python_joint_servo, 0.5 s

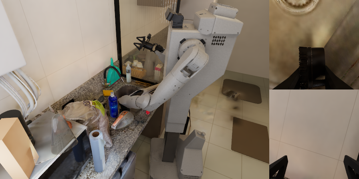R joints 28 6 -21 152 3 -12 15, 375 -319 769, 94 -8 33, -16 -96 22, 89. L joints 34 3 -76 -45 -7 43 45, 458 -104 65, -11 -8 -99, -99 -12 12, 35. Camera 261 1120 1244, 7 -82 -56, -100 -9 0
right.servo_j([0.492, 0.103, -0.363, 2.657, 0.055, -0.202, 0.254])
right.gripper.move(0.089)
left.servo_j([0.587, 0.058, -1.331, -0.780, -0.119, 0.746, 0.786])
left.gripper.move(0.035)

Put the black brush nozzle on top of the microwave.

right.gripper.move(0.090)
left.servo_j([0.592, 0.069, -1.336, -0.808, -0.125, 0.763, 0.787])
left.gripper.move(0.000)
